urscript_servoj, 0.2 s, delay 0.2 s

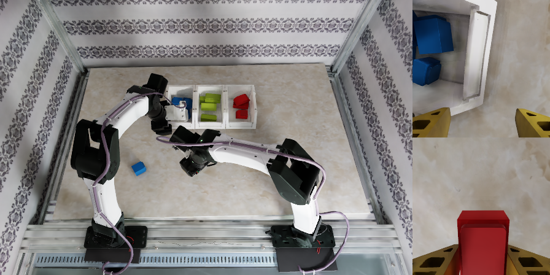R joints 58 112 83 -46 3 12, 231 52 72, 20 19 -96, 71 -71 0, 31. L joints -15 111 85 -48 8 66, 399 155 84, 22 -19 -96, -97 -11 -20, 52. Camera -163 -1 960, 49 1 -87, 0 -100 -1
servoj([1.0050, 1.9512, 1.4531, -0.7973, 0.0603, 0.2158]) # right
rq_move(171) # right
servoj([-0.2622, 1.9419, 1.4816, -0.8338, 0.1368, 1.1535]) # left
rq_move(113) # left

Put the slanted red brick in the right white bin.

servoj([0.6083, 2.0257, 1.6844, -1.0007, -0.0751, -0.5702]) # right
rq_move(255) # right
servoj([-0.1040, 1.3956, 0.8755, -0.6853, 0.1837, 0.9933]) # left
rq_move(79) # left
